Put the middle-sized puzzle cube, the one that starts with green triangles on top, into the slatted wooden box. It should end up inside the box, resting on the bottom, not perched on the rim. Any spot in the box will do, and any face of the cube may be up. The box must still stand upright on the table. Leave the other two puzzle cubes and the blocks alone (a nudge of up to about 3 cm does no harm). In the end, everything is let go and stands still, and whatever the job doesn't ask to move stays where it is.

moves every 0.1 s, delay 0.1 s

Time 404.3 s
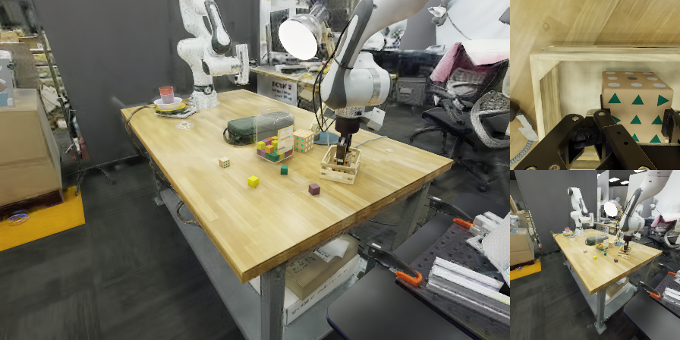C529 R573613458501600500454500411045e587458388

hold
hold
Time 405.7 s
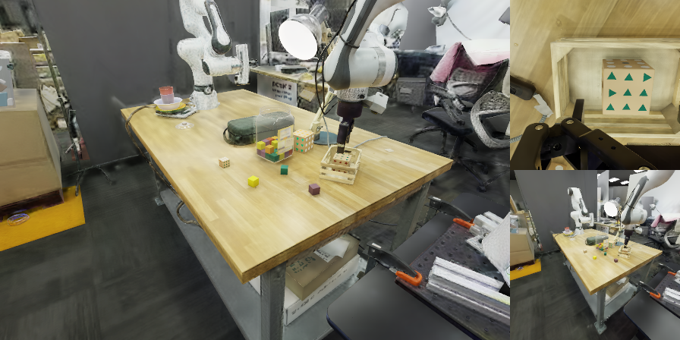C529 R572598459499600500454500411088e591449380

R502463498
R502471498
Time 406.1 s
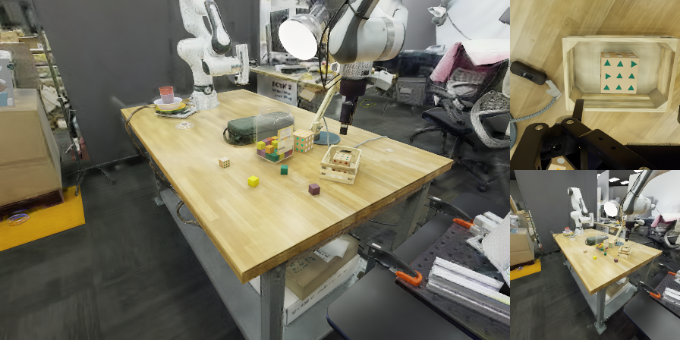C529 R572583459500600500454500411088e595442372

R501502499
hold
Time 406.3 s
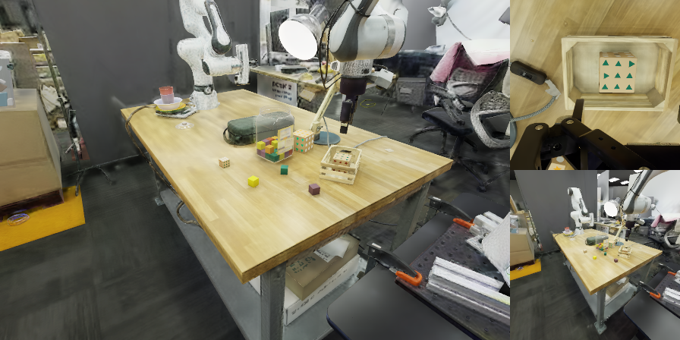C529 R572583458500600499454499411088e595442371

hold
hold
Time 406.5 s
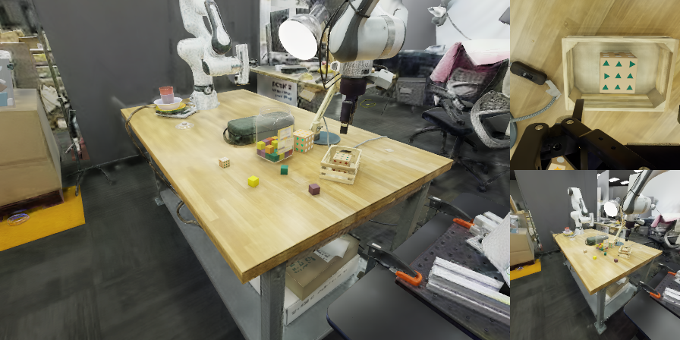C529 R572583458500600500454500411088e595442371

hold
hold
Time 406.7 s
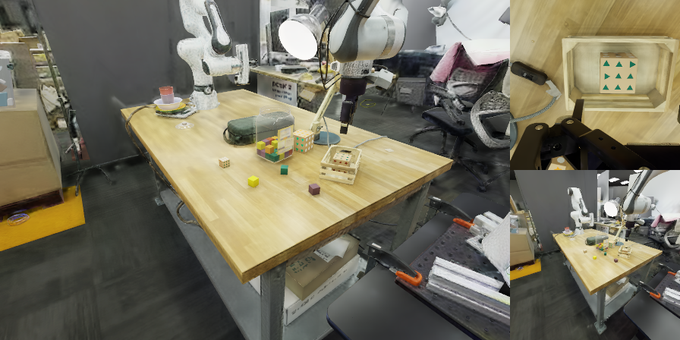C529 R572583458500600500454500411088e595442371

hold
hold
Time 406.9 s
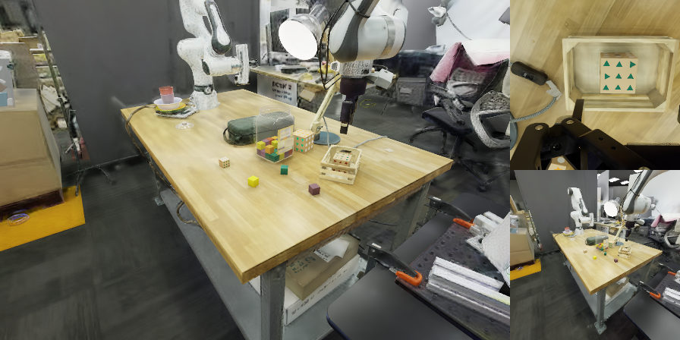C529 R572583458500600500454500411088e595442371

hold
hold
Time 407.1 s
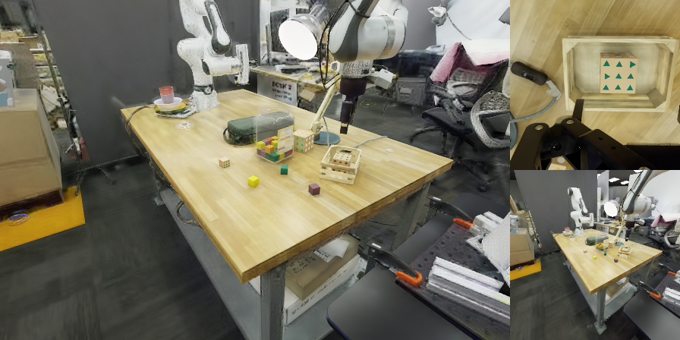C529 R572583458500600500454500411088e595442371

hold
hold
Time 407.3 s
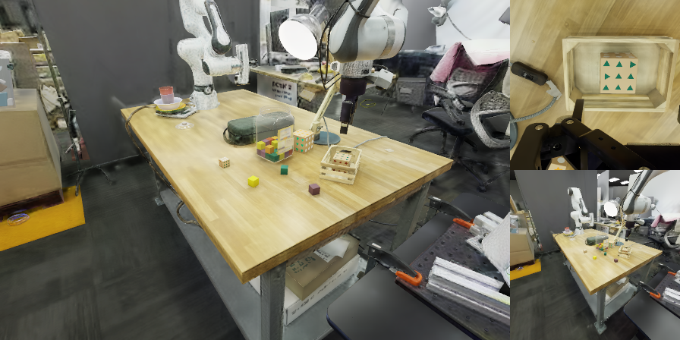C529 R572583458500600500454500411088e595442371

hold
hold
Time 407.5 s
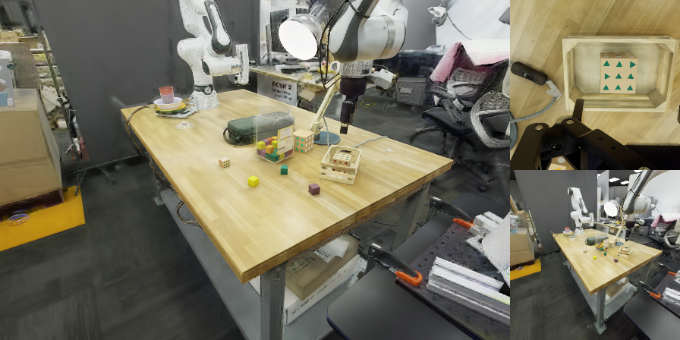C529 R572583458500600500454500411088e595442371

hold
hold
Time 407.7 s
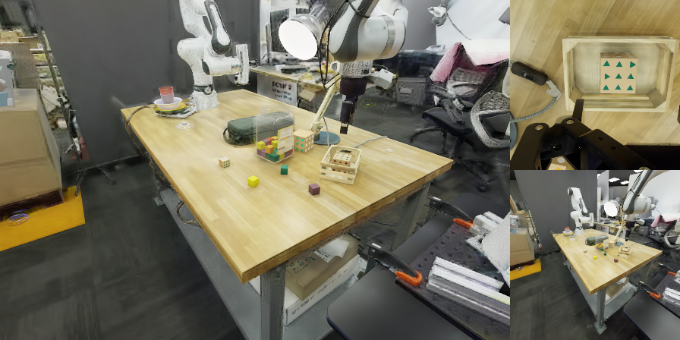C529 R572583458500600500454500411088e595442371

done
